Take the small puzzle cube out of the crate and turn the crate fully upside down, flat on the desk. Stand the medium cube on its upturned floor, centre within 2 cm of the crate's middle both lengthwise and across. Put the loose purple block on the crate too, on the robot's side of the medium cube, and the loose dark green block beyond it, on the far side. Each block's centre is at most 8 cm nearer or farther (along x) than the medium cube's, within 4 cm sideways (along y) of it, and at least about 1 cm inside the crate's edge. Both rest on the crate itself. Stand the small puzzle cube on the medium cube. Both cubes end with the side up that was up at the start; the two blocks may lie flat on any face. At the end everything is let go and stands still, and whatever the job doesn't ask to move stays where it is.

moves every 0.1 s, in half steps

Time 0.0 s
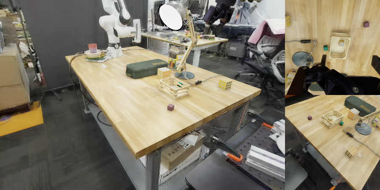C529 R577528434482597515419494442088e630429319

R489524509500510500500
R480548518498520500500
R471568524498536500500
R464578530498546500500
R462580531498552500500
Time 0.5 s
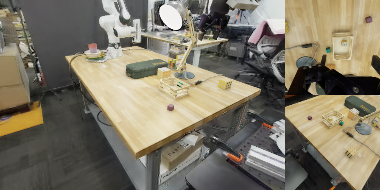C529 R573537437485597516410493456088e625428325

R465578534498556498500
R469576534498556498500
R473574537498558498500
R473570541498558498500
R472570545498558498500
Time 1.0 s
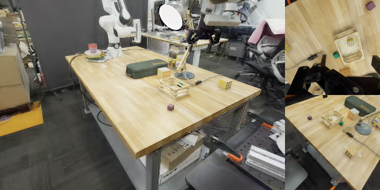C529 R567551440492598518401493491088e615428337

R470570547498556498500
R470572547498556498500
R468572546498556498500
R468574546498556498500
R466574546498556498500
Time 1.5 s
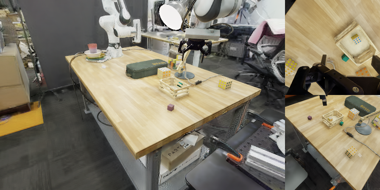C529 R562564445499599517404495526088e606431350

R464574544498556498500
R460574543500556498474
R458574543500556498474
R460574543500556498477
R464574546500556498487
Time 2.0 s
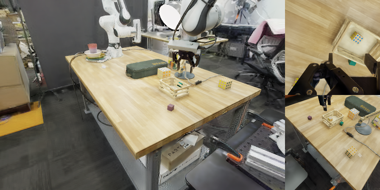C529 R555578450505599514419496558064e596438362

R466574544498556498500
R466574544498558498500
R467572540496556498500
R467564534496550498500
R472554529496542498500
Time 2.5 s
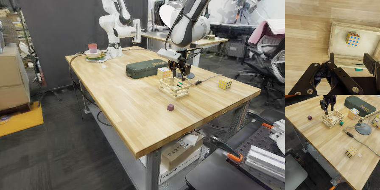C529 R550591455510599510442497581062e586448372

R477542525496534498500
R481532522498526498500
R484524518498520498500
R486520514498516498500
R489516511498516498500
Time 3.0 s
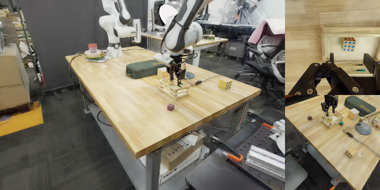C529 R547597458511599509453498588062e581454376

R489516509498514498500
R489516509498514498500
R489514507496512498500
R493508507498510498500
R495504505498508498500
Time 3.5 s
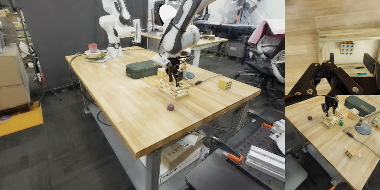C529 R546600459512599508457498590062e579456377

R498500504498506498500
hold
hold
hold
hold
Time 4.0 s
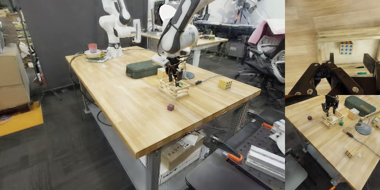C529 R545599460513599507459499591062e579457377

hold
hold
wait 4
R499516504
R499534510
R499554510
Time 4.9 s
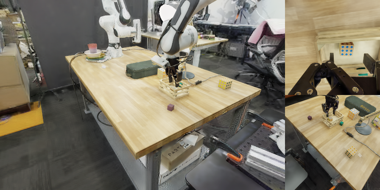C529 R546601460514599506460500592062e578458378

R498566512
R497560510
R497550510
R495532509
R495516507503498504500
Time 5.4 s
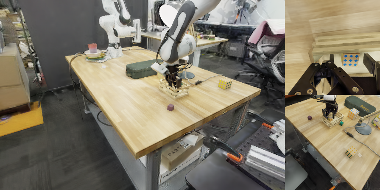C529 R546611460515599505460501592062e575464381

R495506507503498506500
R495502507503500506500
R495500505501498504460
R498502504501498504460
R498502504501498504460
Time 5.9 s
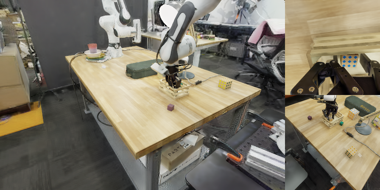C529 R546611460514599506460500592044e575465381

R498502504501498504460
R500502500499498504461
R500502498500498502470
R501502496500498502470
R501502496500498500470
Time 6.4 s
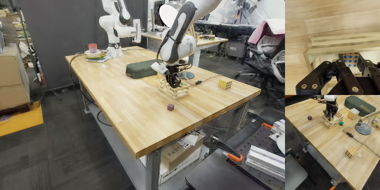C529 R546611461513599506460499592030e575465382

R501502496
R501502494
R501502494
R501502494
R501502494
R501502494
R501502494
R501502494
R501470494
R501440494
R498398488500496500490
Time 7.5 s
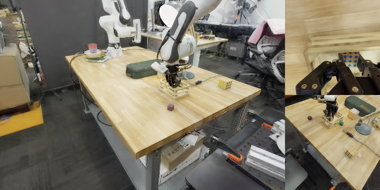C529 R545609462512599507459498591030e576463381

R495360479498494500490
R490362452496494498490
R485376429497494496490
R479410411497494496490
R480436403499496494490
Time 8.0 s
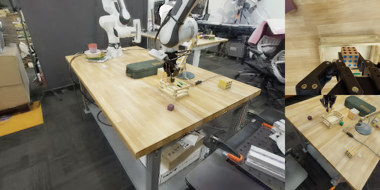C529 R539591455509599507455498589030e580452372

R482468405499498492490
R485488411499500492490
R491518432501500492490
R496542453503500494490
R499558474504500497490
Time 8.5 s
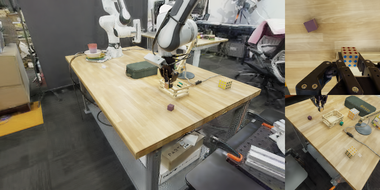C529 R535594440510599506451500587030e578449367

R502566486504500497490
R501556496504502497490
R498548500505502495490
R494540501502502496490
R492532503
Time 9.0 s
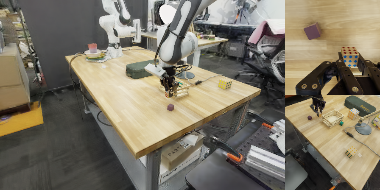C529 R535605437510599506450500586030e574454370

R489526505504504497490
R491520509504504497490
R491514511504504497490
R488510515502504496490
R485510520502504496490
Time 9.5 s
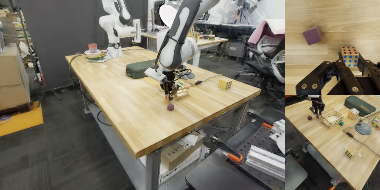C529 R535610436511599506449500586030e572456371

R483510522502504496490
R483508522502504496490
R486506518502504496490
R488502517502506496490
R490498515502506496490
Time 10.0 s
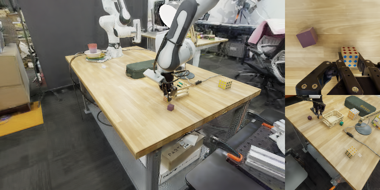C529 R534611438511599507449500586030e571458372

R492496513502506496490
R493496511502504496490
R495496511502504496490
R495496509
R499496506
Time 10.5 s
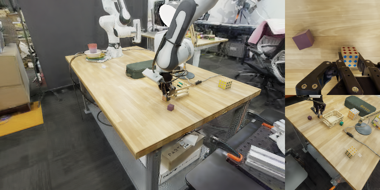C529 R532611439511599507451499587030e571459372

R503498504
R506498503
R506500501
R504500501
hold
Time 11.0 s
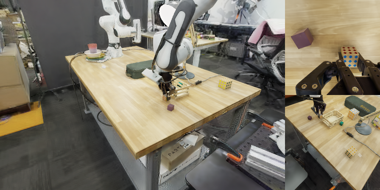C529 R533611439512599508451499587030e570459372

hold
hold
hold
R500498498500500502531
R500498498500500502531
R502474498495500509531
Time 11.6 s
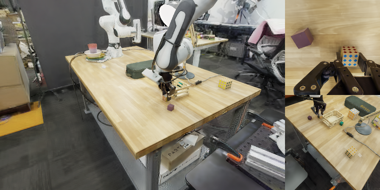C529 R533611439512599508451499587042e571459372

R502450498490502519523
R506430501482502534514
R512416500476500545505
R528414500473500551500
R538416499473500553500
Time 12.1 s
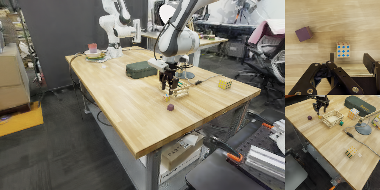C529 R533602442492600496453499588061e584454377

R547430498473498553500
R548442500475498553500
R552460503475498553479
R552472507475498553479
R547482512477500552482
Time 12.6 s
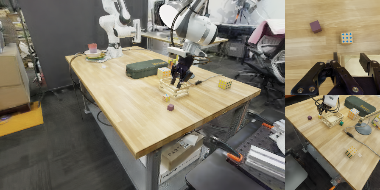C529 R545594443462590479454501589044e604451383

R536490517482500548492
R522496521484502542500
R512502520490502533500
R504504517492500527500
R498504514495500522500
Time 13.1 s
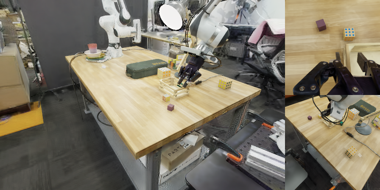C529 R552594445446578470454502589039e615455389

R498502514495502520500
R500500514497502520500
R504498515497502520500
R504498515498502518500
R500496514500504514500
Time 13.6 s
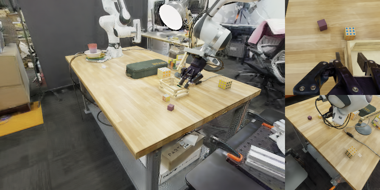C529 R554595446441574467454502589039e618458392

R494494513500504512500
R491494511503502510500
R489492511503502508500
R491492509503502508500
R495494507501502506500
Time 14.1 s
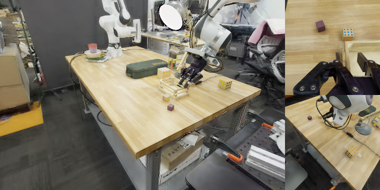C529 R553595447438572468454500589039e619459392

R499496506
hold
hold
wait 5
R496514501500496500500
R494528503500492500500
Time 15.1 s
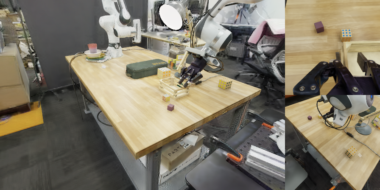C529 R553595447437570468454499589039e620460393

R494544503500492500500
R494558503500492498500
R500556500501492496500
R504552501501494494500
R508538503503496494500
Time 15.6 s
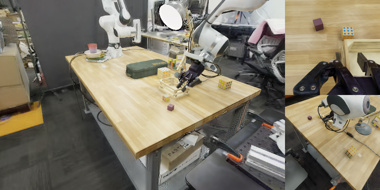C529 R551601447435568466453499588039e620465397

R510528503503496492500
R512520504505496493500
R512516504505496493500
R512514504505496493460
R512514504505496493460
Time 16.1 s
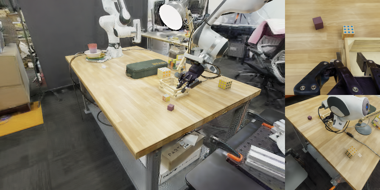C529 R551603447435568465452499588032e620466398

R512514504505496493463
R512516504503498490473
R508514501503498492483
R504508501503498494493
R506492497508500483493
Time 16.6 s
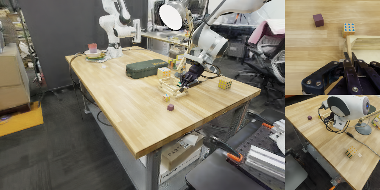C529 R552603447437570466451499587007e619466397

R509478493513500474493
R516470488521502460493
R524464483526502451493
R536460472527504445493
R547460464527504445493
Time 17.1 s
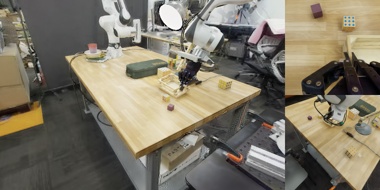C529 R553602448456587476449498586007e610457390

R556460457527504447493
R563460452527504449493
R569464448526506451493
R571466447526506451493
R573470447526506451493
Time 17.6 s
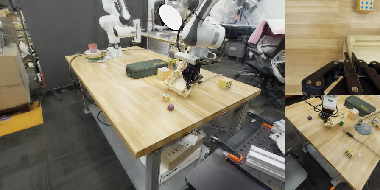C529 R563599444488599494449499586007e599447377

R571474447526506453493
R569478446526506455493
R567482446528506455493
R565486450528506455493
R561492451528506457493
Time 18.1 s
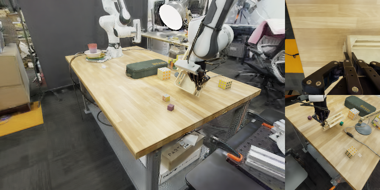C529 R575597439521597512448500585007e587443365

R556498455527508459493
R555504461528508457493
R552514468526506455493
R552520474526506451493
R540516485519506464493
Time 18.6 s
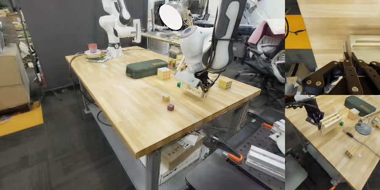C529 R582598432545585528449499586007e573446354

R535520494521506462493
R534518504521506462493
R531516508518504466493
R523518507513504475493
R521518507508504485493
